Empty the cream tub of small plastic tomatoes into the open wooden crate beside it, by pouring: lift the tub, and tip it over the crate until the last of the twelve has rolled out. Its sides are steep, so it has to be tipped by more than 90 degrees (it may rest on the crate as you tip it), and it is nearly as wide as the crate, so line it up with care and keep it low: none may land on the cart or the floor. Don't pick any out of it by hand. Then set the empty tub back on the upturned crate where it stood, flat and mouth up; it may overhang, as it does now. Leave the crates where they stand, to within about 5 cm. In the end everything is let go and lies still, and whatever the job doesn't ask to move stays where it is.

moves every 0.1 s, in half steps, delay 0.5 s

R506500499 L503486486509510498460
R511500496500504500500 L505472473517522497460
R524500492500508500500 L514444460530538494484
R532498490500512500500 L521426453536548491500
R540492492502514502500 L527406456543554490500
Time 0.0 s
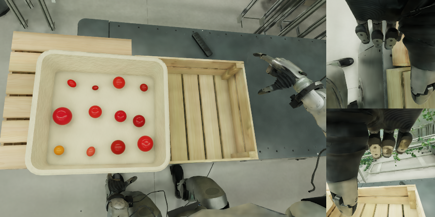C571 R603637314463593506520514403093e628598243 L512727244572549550432565535093e509651205

R545492488502514502500 L531400457543556490500
R547490489504516503500 L530392461543556490500
R549490489504516501500 L530388461543556490500
R545490490504516501500 L527382467542554492500
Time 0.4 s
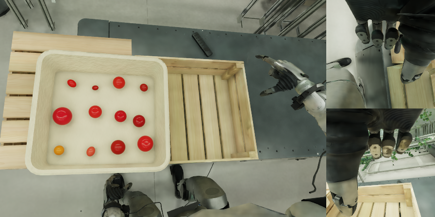C571 R607638313464593506517513402093e628598242 L512721238579543544439562549052e506649197

R540492492502514502500 L526378468542552492500
R534492494502512502500 L525376476545552490500
R525492497502508502500 L521376484547550491500
R515494499 L523380488549548491500
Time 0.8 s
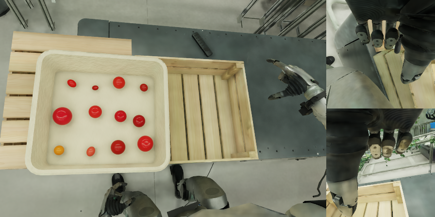C571 R615638310465593509508512401093e630595239 L515705229592531525462549578052e499642186

R508494500 L523384488549548491500
R506496499 L524392494548548493500
R506496499 L521398496548548493500
R504496501 L520408504548546495500
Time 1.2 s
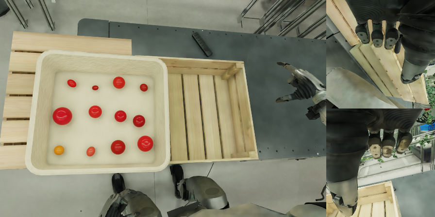C571 R621638309465593512500513401093e630594237 L518685224597524501491529595052e491633180

R504496501 L519416508549546497500
R504498501 L517428518551542502500
L516436523552542504500
L514450533553538510500
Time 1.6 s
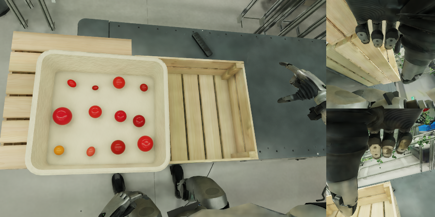C571 R622638308465593512500513401093e630593237 L523664222594523477524498597052e484627181

L511458539553536512500
L511470549551534518500
L509478557551532522500
L511486569550528526500
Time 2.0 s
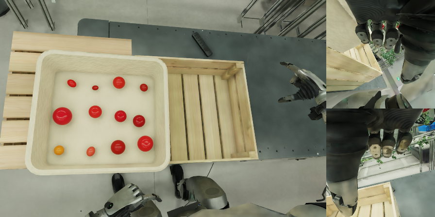C571 R622637309465593513499513401093e630593236 L525653224587531462546475585052e480625186

L509494577547524530500
L512500586544522535500
L513504590541522539500
L514506594536520544500
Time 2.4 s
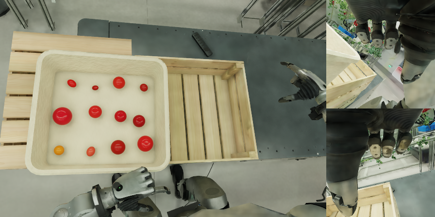C571 R622637309465593513499513401093e630593236 L528646232574552457566455560052e478627196

L516510595534518545500
L515512591531516549500
L515514589531516553500
L511514582530514557500
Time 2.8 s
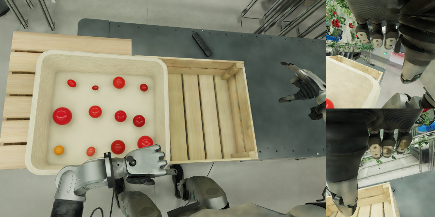C571 R623637309465593513499513401093e630593236 L531644249552579467585456530052e478629216

L511514578528514556500
L509512571528514556500
L507508569526514556500
L503504558525510552500
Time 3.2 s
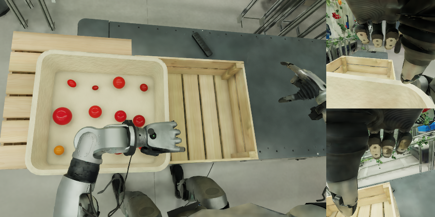C571 R623637309465593513499513401093e630593236 L534646262527594478596475513052e483627233

L500500551521508547500
L501496539518506534500
L500490533513504525500
L500488522510502512500
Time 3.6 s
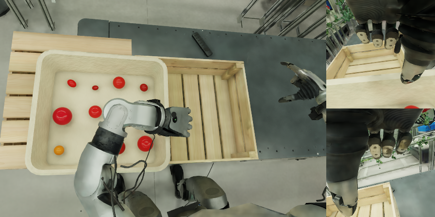C571 R623637309465593513499513401093e630593236 L538650276487599495599513498052e494620247

L501484516507500503500
L502484511506500499500
L506482509505500497500
L506480509505500497500
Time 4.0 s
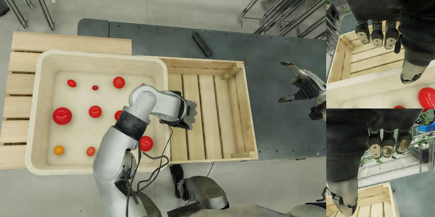C571 R623637309465593513499513401093e630593236 L538652281465594504593535495052e501616253

L506480509505500495500
L507484507505500495500
L506490503
L504494503
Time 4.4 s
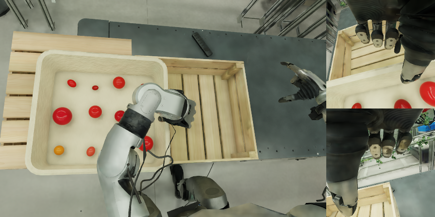C571 R623637309465593513499513401093e630593236 L537652282460591506591540495052e502615254

L502496502e496490501
Le496490501
hold
L503504496
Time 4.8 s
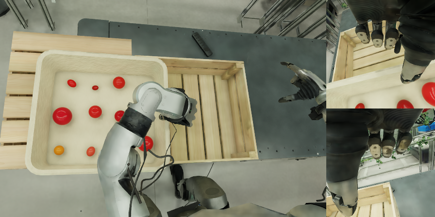C571 R623637309465593513499513401093e630593236 L538651283461592508592540496052e502614254

hold
hold
hold
hold
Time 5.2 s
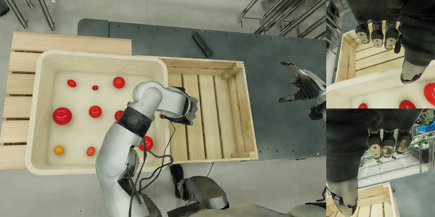C571 R623637309465593513499513401093e630593236 L538650284461592509592539496052e502613254

hold
hold
L500518500
L500538500
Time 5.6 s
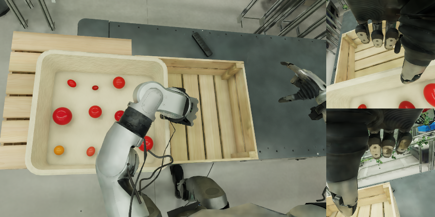C571 R623637309465593513499513401093e630593236 L538650284462592509592539496052e502613254

L493560503
L489570506
L486566508
L484558507
L486542508
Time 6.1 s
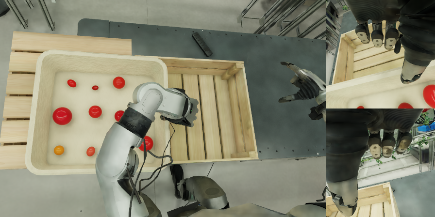C571 R623637309465593513499513401093e630593236 L539652283462592507592538495052e502614254

L489532504
L491520504501500504460
L495510503501500504460
L495504503501500504471
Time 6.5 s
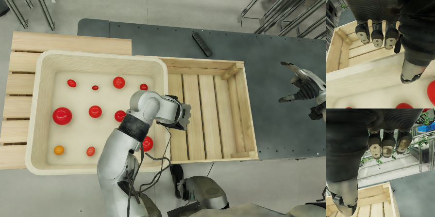C571 R623637309465593513499513401093e630593236 L538663283463593507593537495052e502620252

L498502502502500502488
L498502502502500502488
L498504502502500502488
L498490502
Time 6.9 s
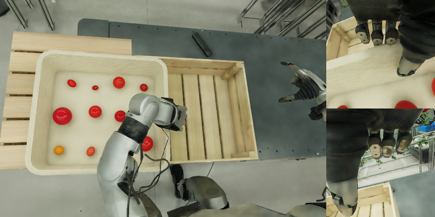C571 R623637309465593513499513401093e630593236 L536668283462592508592538496017e502622251

L498478500
L500462500
L500448502e490468508
L499458506e492470509
L497476504
L500492500
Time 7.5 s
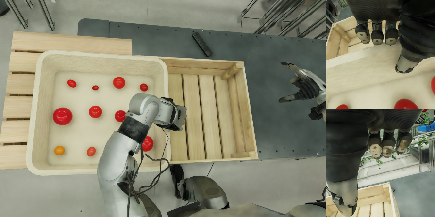C571 R623637309465593513499513401093e630593236 L536668283462592508592538496017e502621251

L498492502
L495494503
L497494504
L497494504
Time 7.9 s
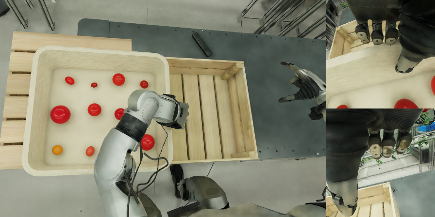C571 R623637309465593513499513401093e630593236 L536662283462592508592538496017e501618252

L499494504
L499496504
hold
hold
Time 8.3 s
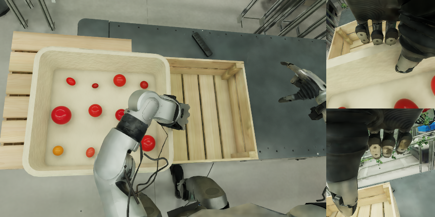C571 R623637309465593513499513401093e630593236 L536662283462592508592538496017e501618252

hold
hold
hold
L520480500497500495490
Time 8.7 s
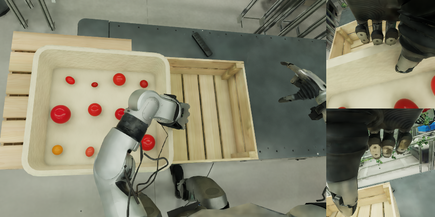C571 R623637309465593513499513401093e630593236 L536661283462592508592538496017e501618252

L541460498496498489490
L564428496491496482490
L585408492489496473490
L585396494489494473490
L583396492487492471490
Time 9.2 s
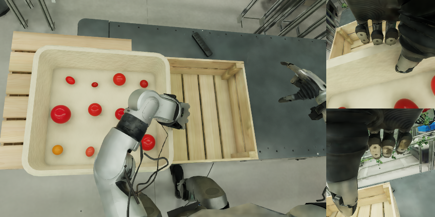C571 R623637309465593513499513401093e630593236 L536661284462592508592538496017e501617253

L582394487487492471490
L580392485486492469490
L582394485486490467490
L586396486485488462490
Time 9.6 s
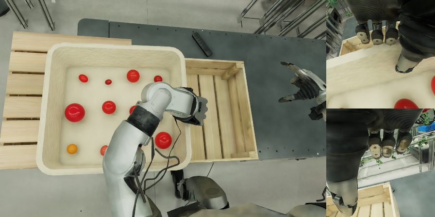C571 R623637309465593513499513401093e630593236 L548648284471595506595530496017e506612255

L587404494484486458490
L586412500484484454490
L575430513485484452490
L563442520487482453490
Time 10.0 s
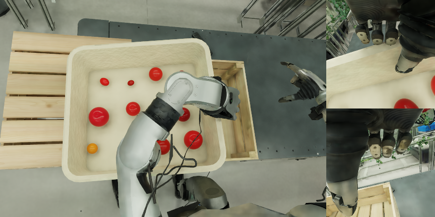C571 R623637309465593513499513401093e630593236 L562629283485599501599515498017e512604257

L547460530489482453490
L534470535491482453490
L519476536491484451490
L511480537491484451490
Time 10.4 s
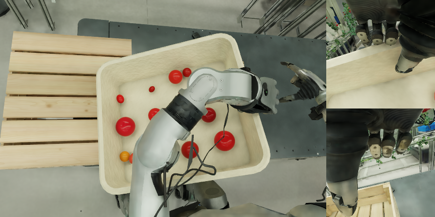C571 R623637309465593513499513401093e630593236 L577614281508600494600493505017e519599258

L497480538493484452490
L488478539493486452490
L476474538495486450490
L472474537495486450490
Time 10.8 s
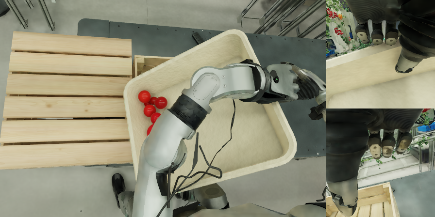C571 R623637309465593513499513401093e630593236 L585607286534594491593468515016e521600257

L463474536497486451490
L462472529498488449490
L452474527498486447490
L450478525498486447490
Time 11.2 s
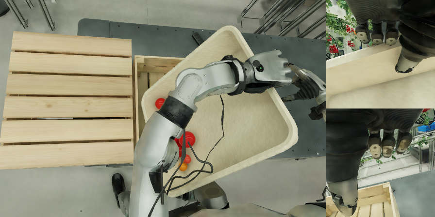C571 R623637309465593513499513401093e630593236 L583605294560579491578443527016e518606257

L449478521502486447490
L450478515502488447490
L451482509502490447490
L452486505502490447490
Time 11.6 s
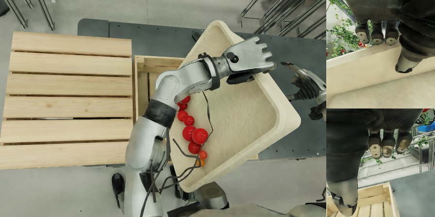C571 R623637309465593513499513401093e630593236 L576603300579561496558427536016e514611257

L453492499500490445490
L454498495500490445490
L455504489502490445490
L456506483502490445490
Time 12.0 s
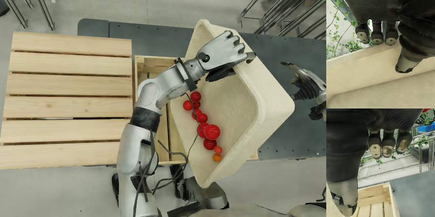C571 R623637309465593513499513401093e630593236 L568603304591542503537416541016e511618255

L461510482503490452490
L467510479502492460490
L483498482505498473490
L492492486505500483490
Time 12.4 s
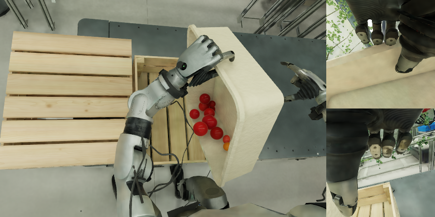C571 R623637309465593513499513401093e630593236 L560606305598516510510411544016e509625251

L498488491504502489490
L500488492504502491490
L497488493502502490490
L499490494502502492490
